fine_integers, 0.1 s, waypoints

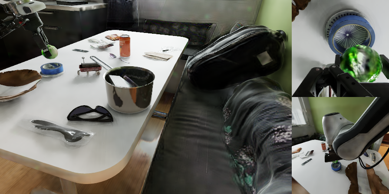R 599 352 92, 25 -13 -96, 44 90 -1, 66. Camera 272 -507 356, 66 56 -50, 66 -75 4
59898,35153,9179,6414,27912,-995,6622

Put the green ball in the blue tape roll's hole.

59555,34554,6271,6352,27702,-961,2556
